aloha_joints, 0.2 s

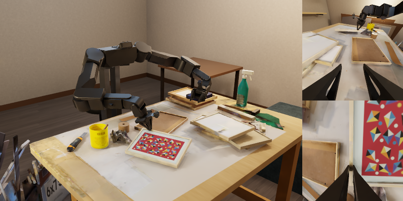R joints -56 38 63 -84 -80 -18 67, 525 -172 80, 21 36 -91, 35 -90 -28, 9. L joints 53 -58 -68 61 44 -68 20, 459 299 118, 25 -92 -30, -96 -28 7, 55. Camera 1662 -1186 806, -70 63 -34, 67 74 0
[0.933, -1.011, -1.179, 1.068, 0.768, -1.191, 0.347, 0.55, -0.976, 0.657, 1.107, -1.468, -1.397, -0.320, 1.171, 0.09]

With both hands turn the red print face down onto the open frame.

[0.921, -0.985, -1.194, 1.101, 0.860, -1.150, 0.292, 0.56, -0.976, 0.657, 1.107, -1.468, -1.397, -0.320, 1.171, 0.00]
